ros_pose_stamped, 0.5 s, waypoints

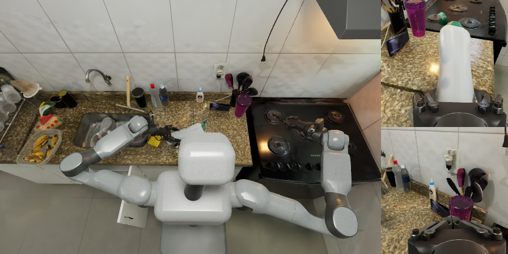R 448 -471 347, 69 59 -42, 65 -76 0, 0. L 398 85 196, 14 -77 -63, -97 -22 6, 74. Camera -162 -4 1275, 50 2 -87, 2 -100 -1
right_pose: {position: {x: 0.4484, y: -0.4712, z: 0.3467}, orientation: {x: -0.792, y: -0.289, z: -0.504, w: 0.186}}
right_gripper: {position: 0.0000}
left_pose: {position: {x: 0.3976, y: 0.0846, z: 0.1960}, orientation: {x: 0.713, y: -0.552, z: 0.321, w: 0.289}}
left_gripper: {position: 0.0740}

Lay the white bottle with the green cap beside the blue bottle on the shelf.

right_pose: {position: {x: 0.4484, y: -0.4712, z: 0.3466}, orientation: {x: -0.792, y: -0.289, z: -0.504, w: 0.186}}
left_pose: {position: {x: 0.3485, y: 0.1502, z: 0.1953}, orientation: {x: 0.717, y: -0.582, z: 0.272, w: 0.269}}
left_gripper: {position: 0.0334}
